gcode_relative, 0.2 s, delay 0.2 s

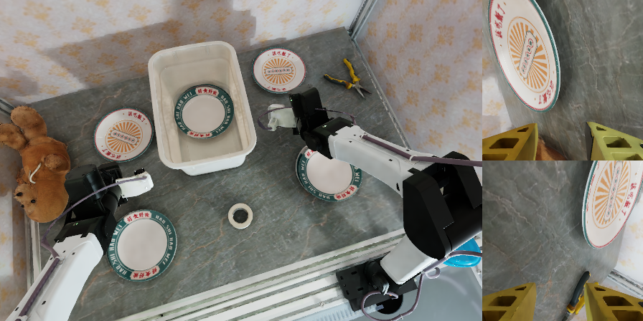R 490 -268 68, 67 -27 -70, 69 -12 71, 35. L 444 282 69, 70 1 -71, -71 4 -70, 34. Camera 177 13 753, 29 -9 -95, -29 -96 0

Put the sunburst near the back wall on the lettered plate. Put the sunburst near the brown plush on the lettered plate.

T1 G91 G1 X6.3 Y0.8 Z-0.8 A0.0 B0.4 C0.3 S35.4
T2 G91 G1 X0.5 Y-0.2 Z0.1 A-0.1 B0.2 C0.1 S34.7
